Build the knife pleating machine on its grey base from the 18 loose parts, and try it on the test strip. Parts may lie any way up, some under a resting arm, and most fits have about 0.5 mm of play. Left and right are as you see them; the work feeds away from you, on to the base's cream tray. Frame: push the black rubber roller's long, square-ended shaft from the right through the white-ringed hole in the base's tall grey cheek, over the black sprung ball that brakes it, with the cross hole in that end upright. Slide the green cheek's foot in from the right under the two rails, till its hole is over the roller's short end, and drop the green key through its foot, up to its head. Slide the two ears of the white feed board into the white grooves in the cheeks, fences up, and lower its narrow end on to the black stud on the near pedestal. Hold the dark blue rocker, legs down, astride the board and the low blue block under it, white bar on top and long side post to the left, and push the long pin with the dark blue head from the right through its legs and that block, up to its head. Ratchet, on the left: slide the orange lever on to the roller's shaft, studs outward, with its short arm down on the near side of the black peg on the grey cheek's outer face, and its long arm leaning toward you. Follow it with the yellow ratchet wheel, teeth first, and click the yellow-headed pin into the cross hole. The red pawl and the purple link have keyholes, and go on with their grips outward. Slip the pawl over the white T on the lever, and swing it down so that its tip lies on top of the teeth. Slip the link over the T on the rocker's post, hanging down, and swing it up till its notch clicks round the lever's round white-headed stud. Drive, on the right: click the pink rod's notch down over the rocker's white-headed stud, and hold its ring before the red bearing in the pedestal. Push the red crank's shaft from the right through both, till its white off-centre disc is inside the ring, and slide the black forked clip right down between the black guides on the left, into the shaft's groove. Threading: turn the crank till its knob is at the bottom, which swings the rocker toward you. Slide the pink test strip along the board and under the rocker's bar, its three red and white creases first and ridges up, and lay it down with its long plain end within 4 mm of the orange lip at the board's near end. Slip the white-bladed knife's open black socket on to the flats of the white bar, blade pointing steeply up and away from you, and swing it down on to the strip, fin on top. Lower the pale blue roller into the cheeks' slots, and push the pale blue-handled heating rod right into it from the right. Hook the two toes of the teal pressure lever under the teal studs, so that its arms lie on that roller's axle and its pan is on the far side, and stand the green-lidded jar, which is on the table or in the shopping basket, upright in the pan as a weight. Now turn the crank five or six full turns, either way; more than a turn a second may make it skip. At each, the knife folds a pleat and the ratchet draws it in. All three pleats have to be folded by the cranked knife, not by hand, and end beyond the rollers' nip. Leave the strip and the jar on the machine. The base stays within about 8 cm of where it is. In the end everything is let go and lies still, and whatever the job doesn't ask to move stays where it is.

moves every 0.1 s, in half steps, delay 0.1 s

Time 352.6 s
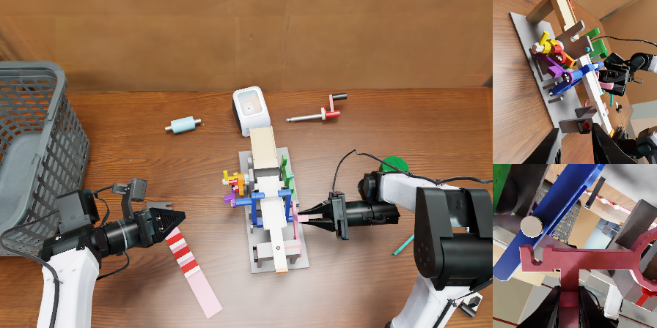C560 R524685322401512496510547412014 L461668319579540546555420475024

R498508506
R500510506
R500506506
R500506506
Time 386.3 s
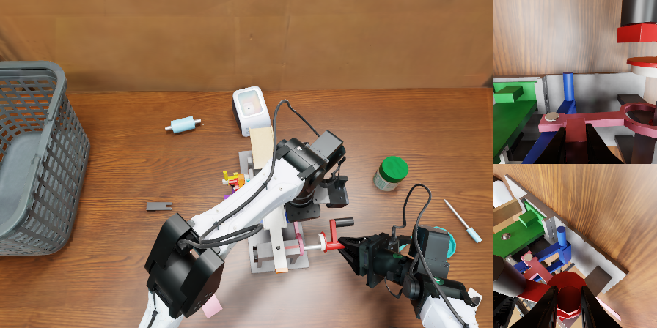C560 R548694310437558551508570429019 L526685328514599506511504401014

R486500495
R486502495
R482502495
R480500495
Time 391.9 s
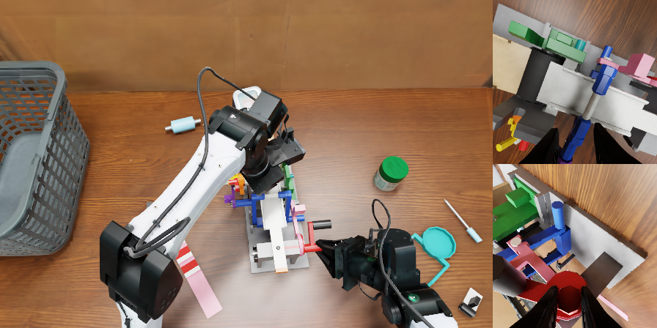C560 R535694309437558551508570429019 L504669340523597511558495418027

R502498504 L449472515487444485500
R502498504 L449474515485444485500
R502498504 L449478513485442485500
R502498504 L449480515485442485500
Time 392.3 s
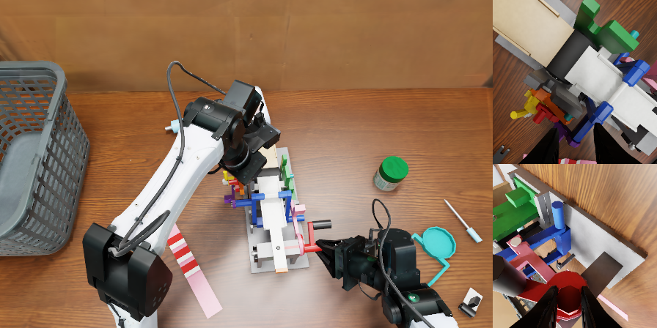C560 R535694309437558551508570429019 L495667343524596512577489438027

R502498504 L449480513487444485500
R502498504 L449482511487444485500
R502498504 L450486509485444485500
R502498504 L450492507483444485500
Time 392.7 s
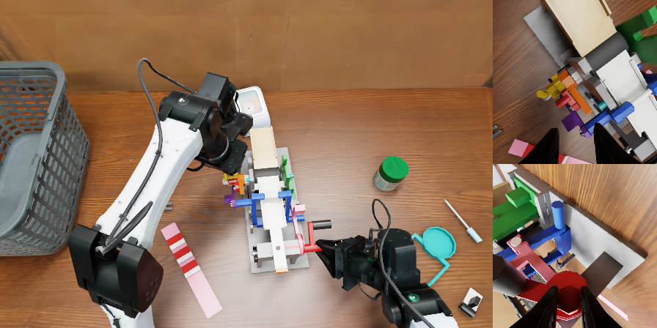C560 R535694309437558551508570429019 L485665347525596515591482461027

R502498504 L448500505481444485500
R502498504 L448502505483444485500
R502498504 L448508503481444485500
R502498504 L450510503481444487500
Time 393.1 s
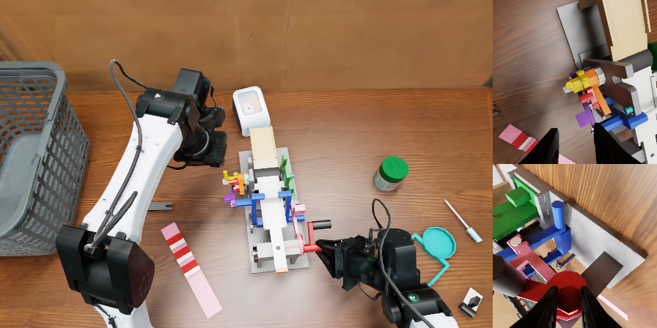C560 R535694309437558551508570429019 L476667350525596514596476489027

R502498504 L450510503481444487500
L450516501481446487500
L450522501481446485500
L450526501479444485500
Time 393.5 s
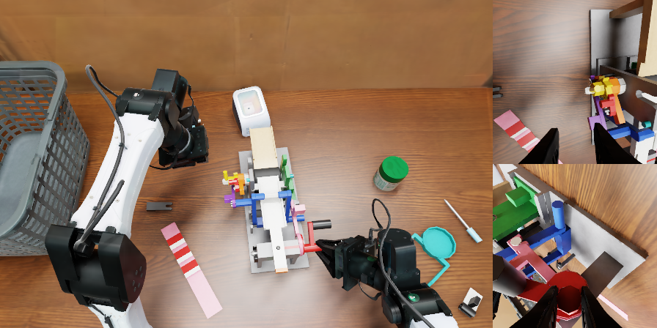C560 R535694309436558551508570429019 L467669351525596514595473516027

L450528501479444487500
L452530499479444487500
L452538497477446487500
L452544497477446487500
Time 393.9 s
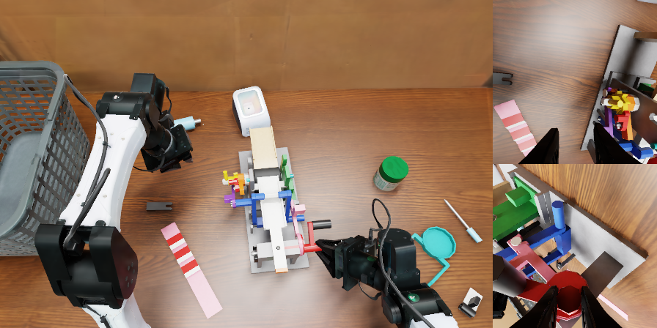C560 R535694309436558551508570429019 L458672351525596513586472542027

L452548497475446487500
L452556493473444485500
L453562490473444485500
L453568488471444486500
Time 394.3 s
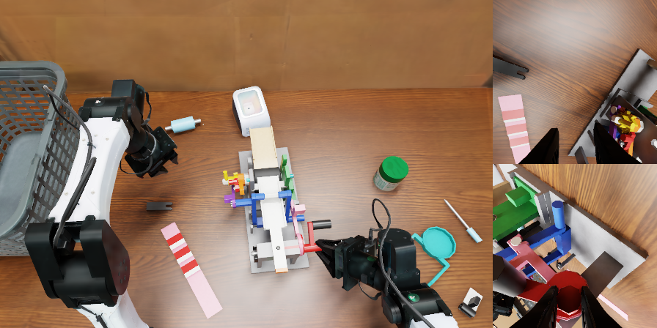C560 R535694309436558551508570429019 L449677351526596513571472565027

L455566484471446486500
L455566482471446486500
L455566480471446486500
L457564478471446486500
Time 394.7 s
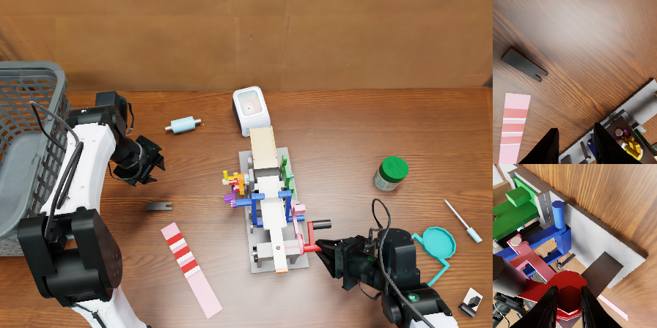C560 R535694309436558551508570429019 L440684350527596510550477583027

L459564476471444486500
L461564474471444486500
L477550479477460487500
L479546479477462487500
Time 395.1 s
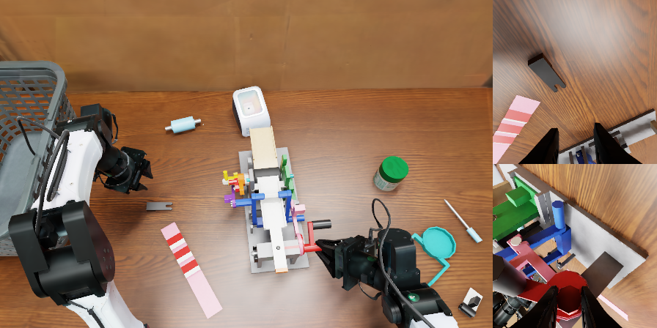C560 R535694309436558551508570429019 L433691347528596507528485595027

L481544481479464489500
L479546479479464489500
L487542481481472489500
L491538482483476489500
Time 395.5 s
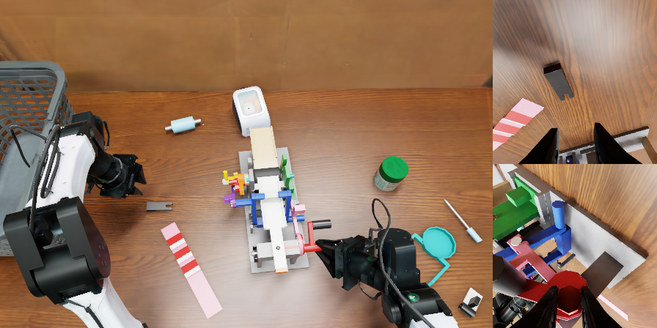C560 R535694309436558551508570429019 L429694345530595505514490599027

L493534484485478491500
L493536482485478491500
L493536482485478491500
L493536480485478491500
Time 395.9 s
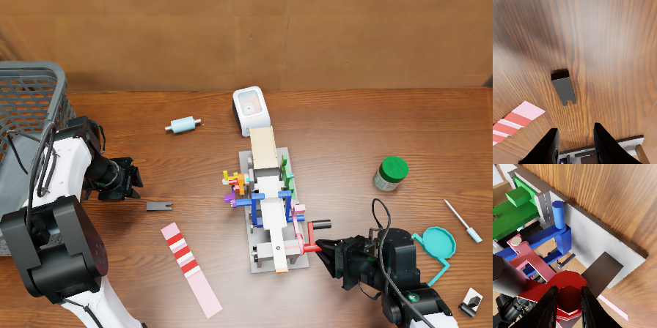C560 R535694309436558551508570429019 L427696344530595505506493600027

L493534482485478491500
L495532482485480491500
L499528486487486491500
L503526488489490491500
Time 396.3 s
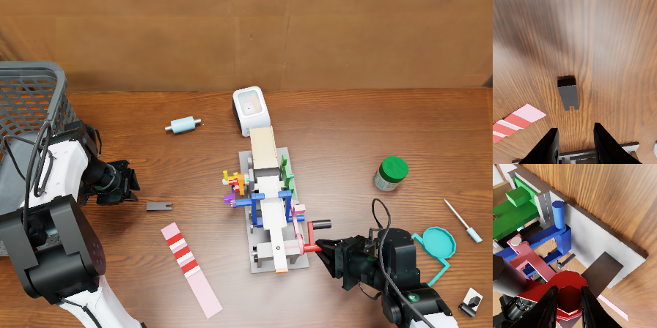C560 R535694309436558551508570429019 L425697343531595505499495600027

L503524490490492493500
L503524490490492493500
L503524490490492493500
L503522490492492492500
L504516492494494494500
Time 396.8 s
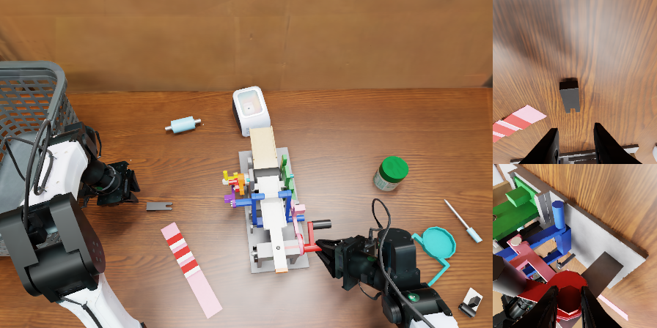C560 R535694309437558551508570429019 L426699342533594503497498600027

L504510494496496496500
L502506498
L502504498
hold
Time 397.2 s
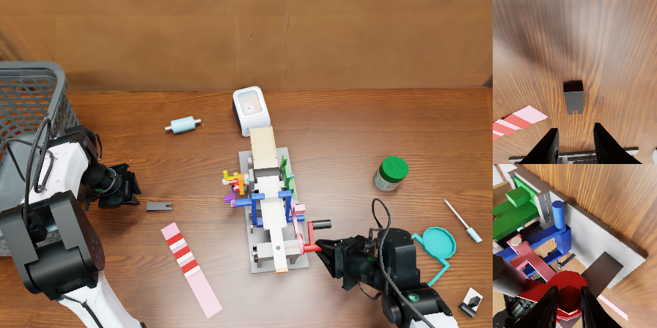C560 R535694309437558551508570429019 L426700342534594502495499600027

hold
hold
hold
L508522502500502500515
L516540503500502500515
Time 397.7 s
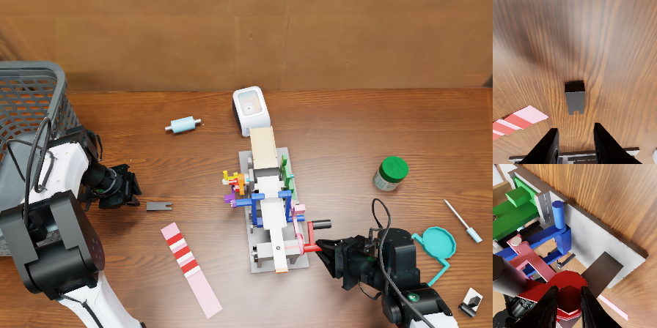C560 R535694309437558551508570429019 L426701342534594503495499600034

L520542499498502500507
L520538497
L522530501
L522528503
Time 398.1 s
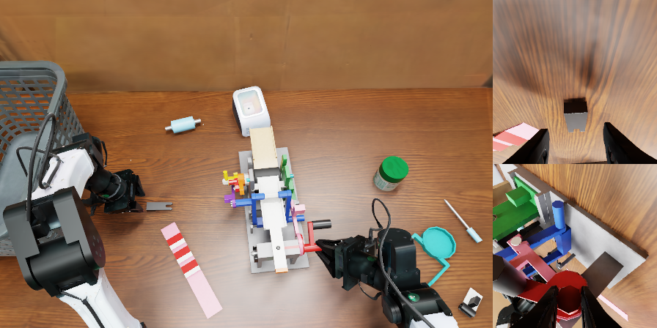C560 R535694309437558551508570429019 L427708342534594503494499600041

L520522501
L516516501
L516514501
L516516501
